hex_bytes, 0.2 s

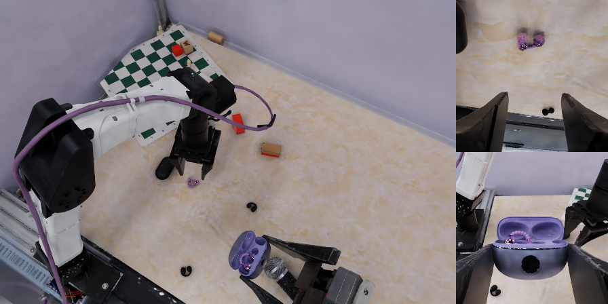R 53 473 26, -84 -15 52, 53 -1 85, 65. L -80 671 243, -6 99 -14, 98 3 -19, 47. Camera 753, 1 92 40, 100 -1 0

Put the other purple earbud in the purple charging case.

7F57FA8017FF7F780DBAF83C8437D68339AF82E794
